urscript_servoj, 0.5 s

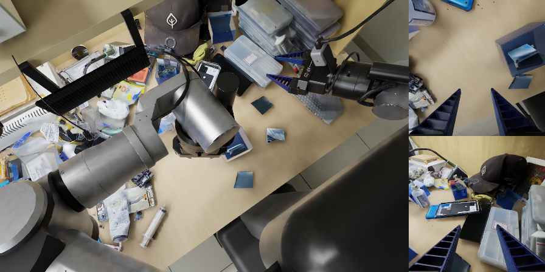R joints 24 -48 16 -130 -28 10 -88, 342 -177 144, 82 48 -31, 50 -86 1, 60. L joints -69 53 -71 -124 72 87 36, 250 126 103, -2 2 -100, -55 -84 0, 51. Camera 144 183 732, 22 -15 -96, -55 -84 0
servoj([0.4122, -0.8375, 0.2827, -2.2655, -0.4856, 0.1658, -1.5428]) # right
rq_move(107) # right
servoj([-1.1961, 0.9271, -1.2474, -2.1563, 1.2599, 1.5168, 0.6309]) # left
rq_move(128) # left

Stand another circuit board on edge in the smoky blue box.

servoj([0.4046, -1.1483, 0.5596, -2.2588, -0.4897, 0.0732, -1.5966]) # right
rq_move(119) # right
servoj([-0.8005, 1.7110, -1.2380, -2.4586, 0.9092, 0.6854, 1.0375]) # left
rq_move(130) # left
